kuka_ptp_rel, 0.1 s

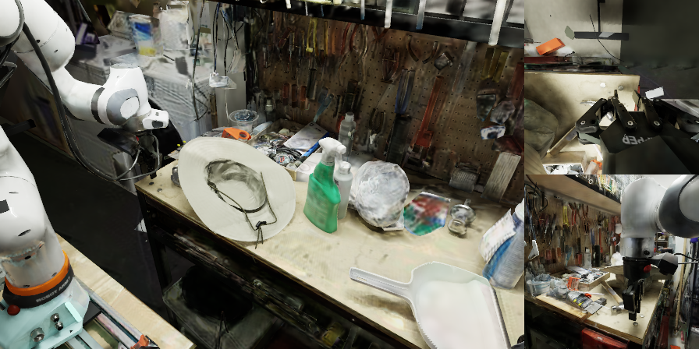R joints -18 -6 39 -150 4 147 16, 404 154 42, 0 0 -100, -2 100 0, 39. Camera -127 -695 693, 65 49 -58, 60 -80 0

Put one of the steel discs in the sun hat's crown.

PTP_REL {A1 -0.13, A2 0.35, A3 0.03, A4 -0.08, A5 -0.34, A6 0.37, A7 0.18}
